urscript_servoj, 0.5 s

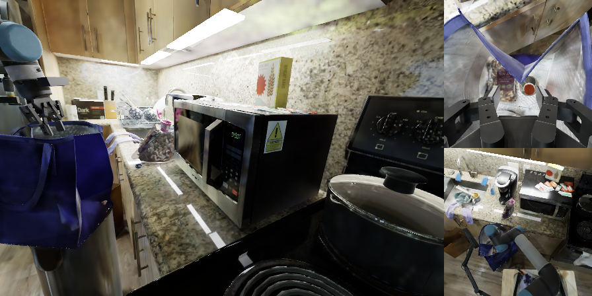R joints -145 -90 106 -114 -100 72, 365 366 171, 20 -6 -98, -60 -80 -7, 50. Camera 315 -450 319, 71 64 -28, 68 -73 7
servoj([-2.5339, -1.5634, 1.8497, -1.9846, -1.7406, 1.2495])
rq_move(106)

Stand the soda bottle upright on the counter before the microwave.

servoj([-2.5239, -1.4274, 2.1083, -2.3688, -1.7454, 1.2829])
rq_move(105)
